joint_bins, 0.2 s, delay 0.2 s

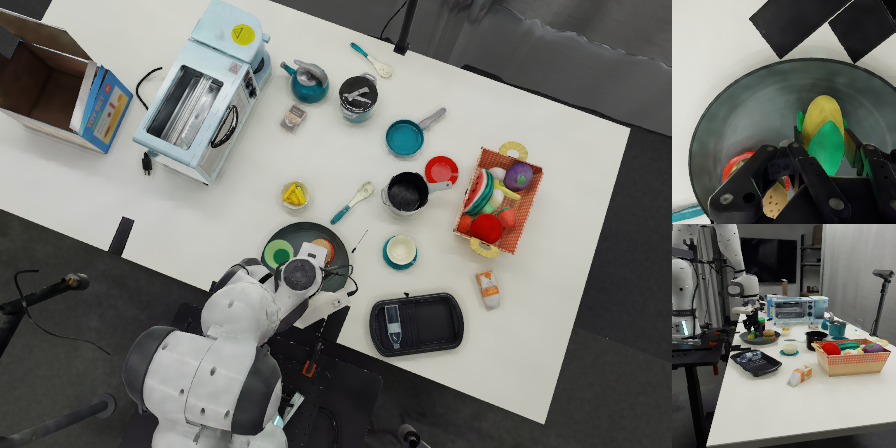R joints 13 14 -11 -160 25 175 -70, 357 -26 43, 0 -1 -100, -74 67 0, 42. Camera 315 -120 1395, 16 6 -98, 34 -94 0

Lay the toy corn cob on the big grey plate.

128 128 128 128 128 128 128 7
